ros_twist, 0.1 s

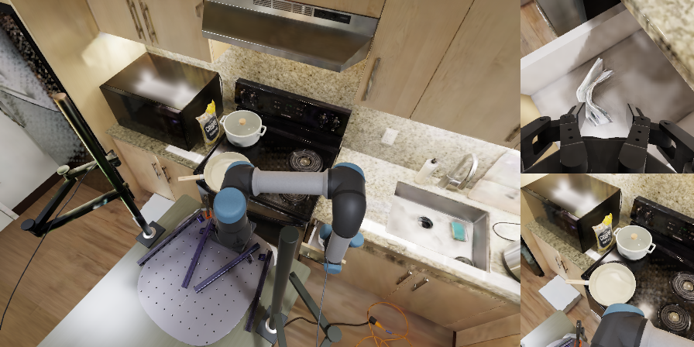R 337 -391 -55, 24 35 -91, 82 -57 0, 48. Camera -435 -337 1446, 55 27 -79, 44 -90 0

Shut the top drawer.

twist: {linear: {x: -0.004, y: 0.000, z: 0.010}, angular: {x: 0.00, y: 0.00, z: 0.00}}
gripper: {position: 0.048}
